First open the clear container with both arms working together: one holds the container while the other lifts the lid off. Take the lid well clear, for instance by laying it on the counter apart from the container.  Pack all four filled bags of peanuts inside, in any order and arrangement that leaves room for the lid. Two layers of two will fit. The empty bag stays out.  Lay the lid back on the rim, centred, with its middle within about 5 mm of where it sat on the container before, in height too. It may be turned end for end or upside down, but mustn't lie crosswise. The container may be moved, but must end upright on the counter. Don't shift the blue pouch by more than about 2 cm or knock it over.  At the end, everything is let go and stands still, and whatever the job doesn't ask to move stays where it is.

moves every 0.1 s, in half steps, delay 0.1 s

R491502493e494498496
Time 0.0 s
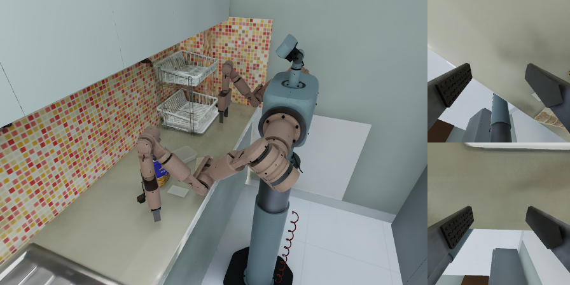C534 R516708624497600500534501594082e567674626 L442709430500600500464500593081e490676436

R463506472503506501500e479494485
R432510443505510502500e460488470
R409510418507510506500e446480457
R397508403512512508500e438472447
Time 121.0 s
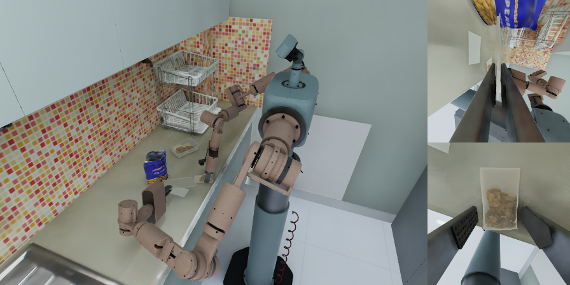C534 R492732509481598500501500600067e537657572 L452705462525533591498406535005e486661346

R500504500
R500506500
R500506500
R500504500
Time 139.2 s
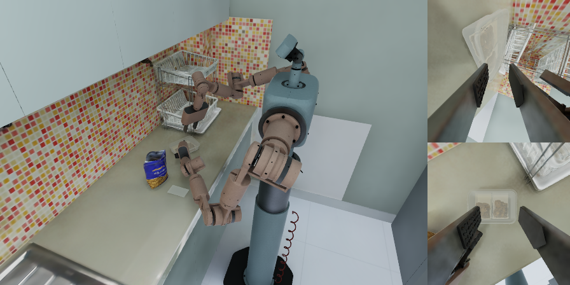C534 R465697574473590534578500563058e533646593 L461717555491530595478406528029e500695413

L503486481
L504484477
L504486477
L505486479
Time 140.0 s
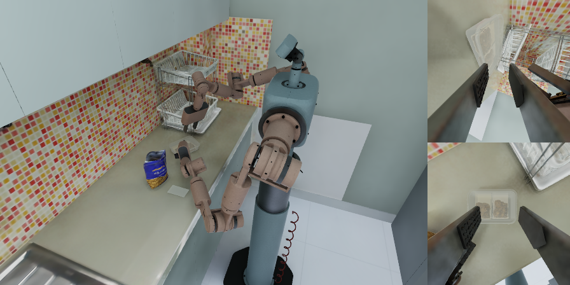C534 R465697574473590534578500563058e533646593 L462712548491530595478406528029e501696407

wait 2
R481524501498500501500e504516490
R449580507497502503500e512546465
R444628516500502500500e520568447
R468618512e520556451
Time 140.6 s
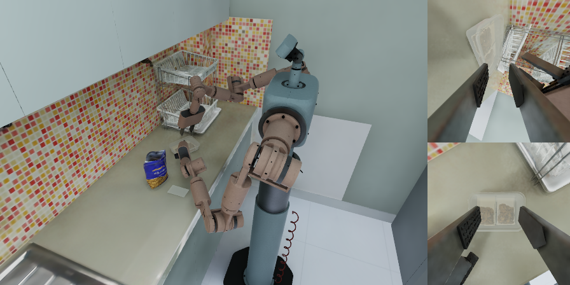C534 R457707576472590534578501562058e534651589 L462712548491530595478406528030e501696407

R493562503e511528474
R501516497
hold
hold
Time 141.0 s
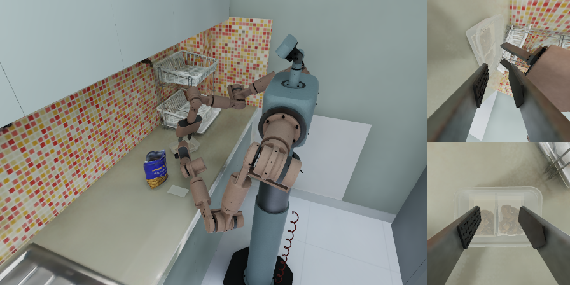C534 R455719577473590534579500562058e537658584 L462712548491530595478406528030e501696407

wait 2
R499512498 L500500500500500500540
R499522496 L500500500500500500540
R498524494 L500500500500500500528
R499522496 L500500500500500500513
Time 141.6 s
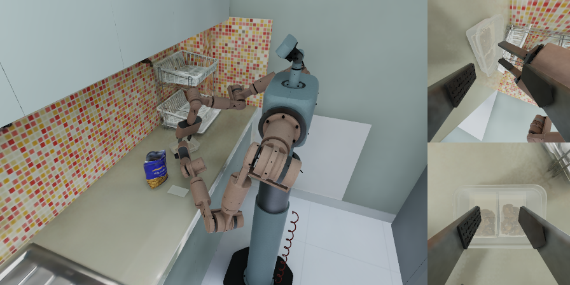C534 R455721577473590534578501562058e537659583 L462712548491530595478406528073e501696407

R501518497 L500500500500500500505
R502516499
R500514500
R500514500
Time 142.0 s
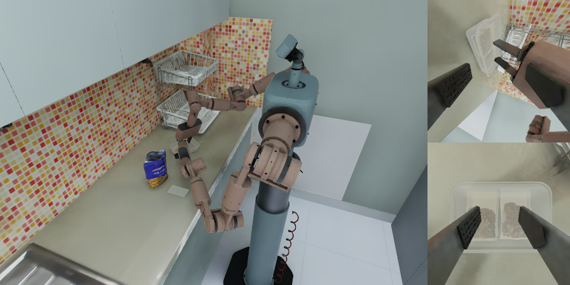C534 R454724576473590534578501562058e538659582 L462712548491530595478406528081e501696407

R502510499
R502504499e496492506
Re496492506
hold
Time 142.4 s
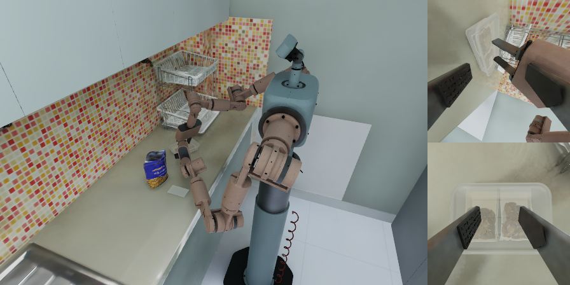C534 R454725576472590534578501562058e537659583 L462712548491530595478406528081e501696407

R501492497
R501482497
R502480499
R500478500
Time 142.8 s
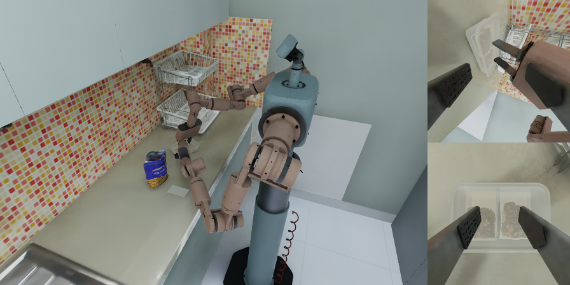C534 R455724576473590534578500562058e537658583 L462712548491530595478406528081e501696407

R500480500
R500482500
R500488500
R498488501
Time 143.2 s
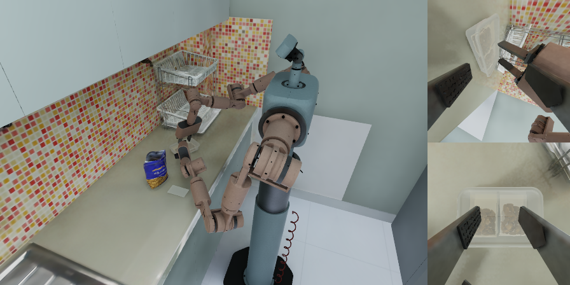C534 R455720576473590534579500562058e536657584 L462712548491530595478406528081e501696407

R498488501e493484509
R500488500e493484509
R499486503
R501490502
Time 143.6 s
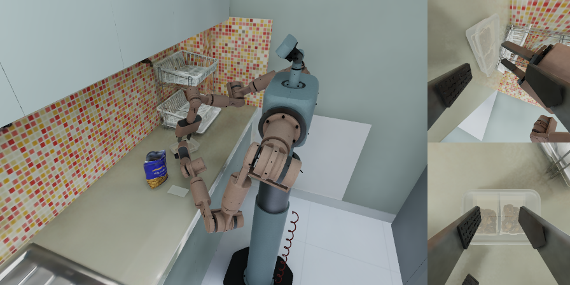C534 R454717576473590534578500562058e535655585 L462712548491530595478406528081e501696407

R500492500
R500492500
R500492500
R500494500
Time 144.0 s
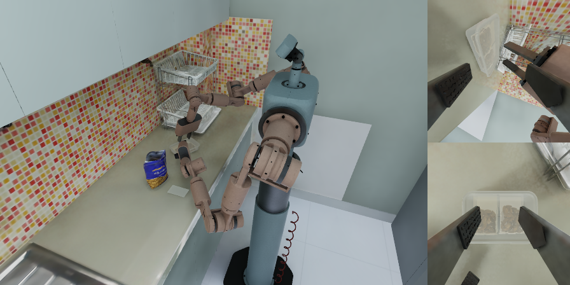C534 R455716576473590534578500562058e535654585 L462712548491530595478406528081e501696407

R500494500
R500494500
R500494500
R500496500
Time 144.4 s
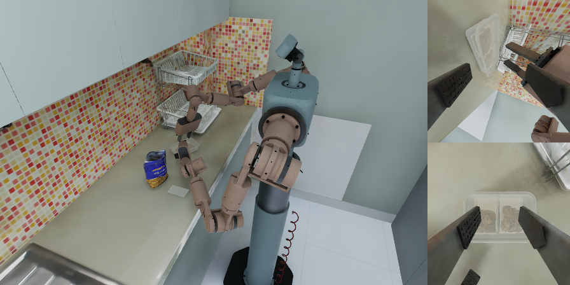C534 R455715576473590534579500562058e535654585 L462712548491530595478406528081e501696407

R500496500e496488506
R500494500e494486507
R499492503
R500494500
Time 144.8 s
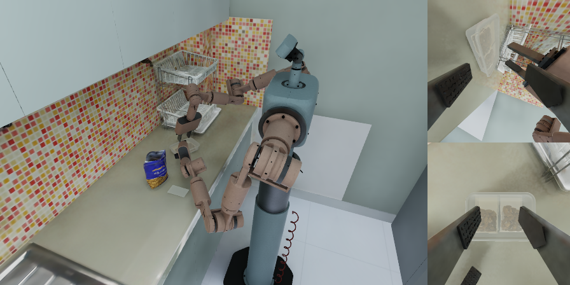C534 R454713576472590534578501562058e534652586 L462712548491530595478406528082e501696407

R500496500
R500496500
R500496500
hold
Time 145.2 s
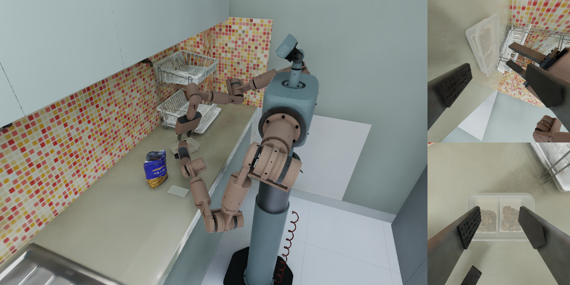C534 R454713576473590534578500562058e534652586 L462712548491530595478406528082e501696407

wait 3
L501502497e501500497
L501510487497502499500e500500489
L503520471496506500500e496500478
L504528455494508502500e495500465
L508532443493510503500e493498455
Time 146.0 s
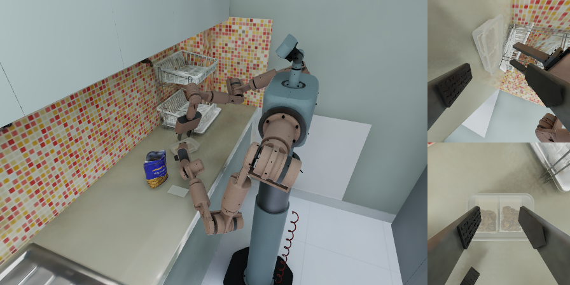C534 R455713576473590534578500562058e534651586 L462715544493532594480407530082e501696404

L513532435493514503500e490496448
L518526426494518502500e489492440
L525518421495520504500e489490435
L530508417498522505500e491486433
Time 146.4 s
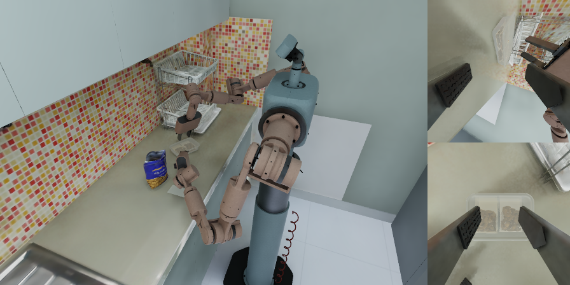C534 R455713576473590534578500562058e534651586 L466720531503536593488408536082e499695393

L535496413502524506500e491484428
L539480414507526508500e492480426
L544468416510526509500e493476428
L545456418513526510500e494474429
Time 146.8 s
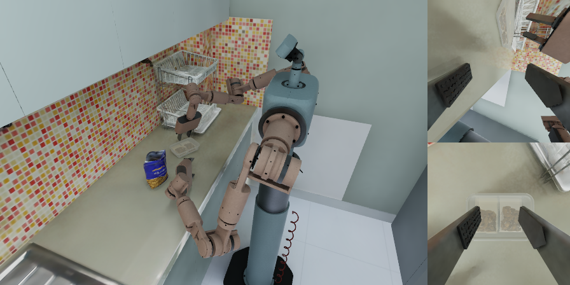C534 R455712576473590534578500562058e534651586 L474717513519533592501406534082e497692379

L546446421515526511500e493470434
L544438427517524510500e493470438
L543436434519522510500e495470444
L539438440519520510500e495472450
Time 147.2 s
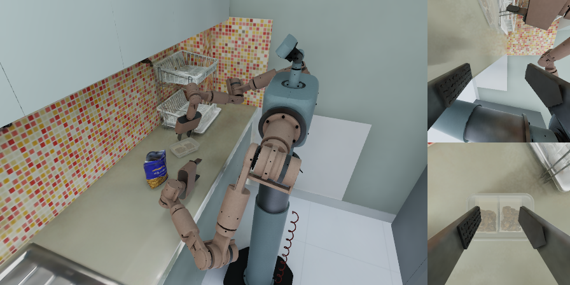C534 R455712576473590534578500562058e534651586 L483705498533524591515403520082e496686366

L533442448516516509500e498474458
L525452460514512507500e498478467
L520462469511510506500e499484475
L512478480506506504500e500490485
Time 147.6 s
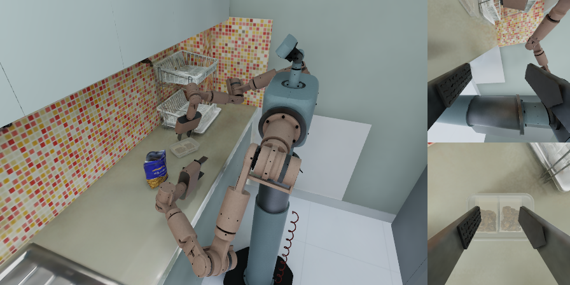C534 R455712576473590534578500562058e534651586 L490694489542516589524403506082e496681358

L504492494e502496493
hold
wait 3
L489502500501498502500e503502501
L460508503503494512500e498504507
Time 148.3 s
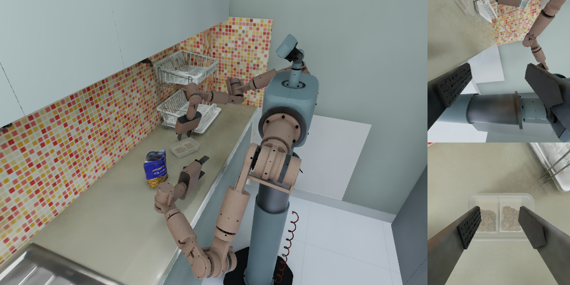C534 R455712576473590534578500562058e534651586 L490692487543515589525403504082e495680357

L420516506501488525500e494506517
L380522507502484538500e489508528
L346522503503480546500e485510538
L322520495501478551500e482510548
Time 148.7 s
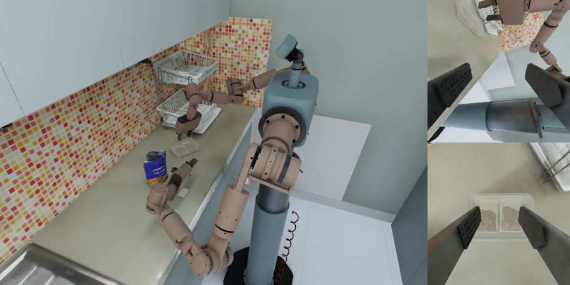C534 R455712576473590534578500562058e534651586 L471697487531522592545411506082e494681361

L307520484500476554500e479510556
L302518473497474553500e479508562
L307518462494474550500e477506567
L324522458492478546500e476504574
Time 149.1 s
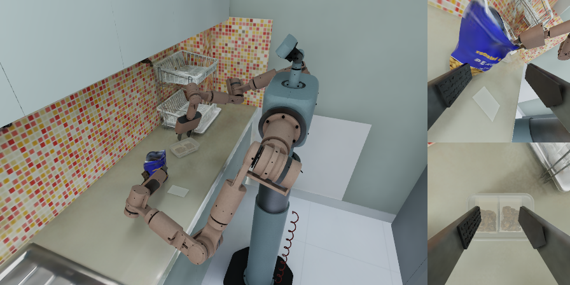C534 R455712576473590534578500562058e534651586 L431702482504531595575436518082e490683372

L348530457492480540500e475500579
L377538467491484532500e476496580
L410544480490492523500e475490583
L443548497492498518500e475484583
